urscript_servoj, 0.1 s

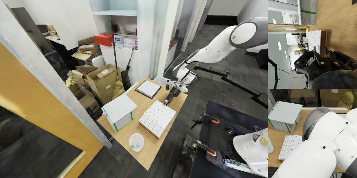R joints -47 58 9 -106 52 108 109, 467 -94 113, 19 92 -34, -7 -34 -94, 40. Camera 389 406 753, 44 -56 -70, -81 -58 -5
servoj([-0.8160, 1.0065, 0.1600, -1.8586, 0.9085, 1.8817, 1.9028])
rq_move(141)

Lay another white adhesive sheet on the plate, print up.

servoj([-0.8103, 1.0050, 0.1495, -1.8670, 0.8755, 1.8647, 1.8878])
